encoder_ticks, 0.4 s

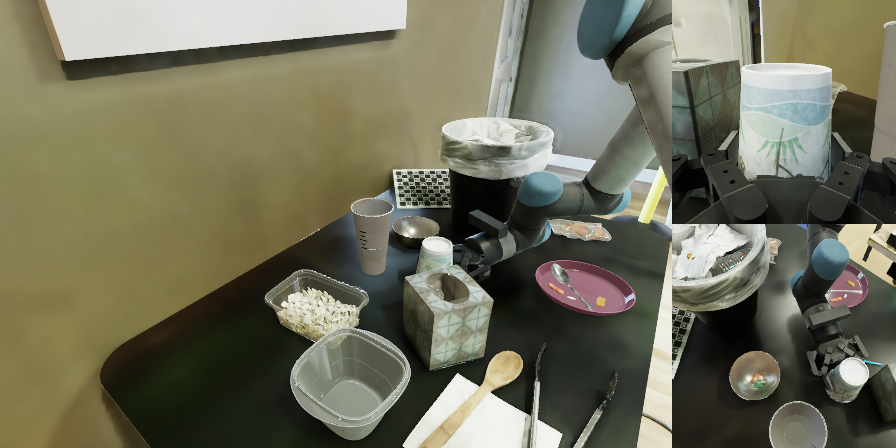R joints -223 -43 108 -81 -22 -165, 548 -19 71, 37 92 -10, 93 -37 -1, 77. Camera 207 598 553, 63 -62 -47, -71 -70 -4
-492,1561,3279,1124,1794,170,77

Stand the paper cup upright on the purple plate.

-569,1438,3293,1239,1689,498,77
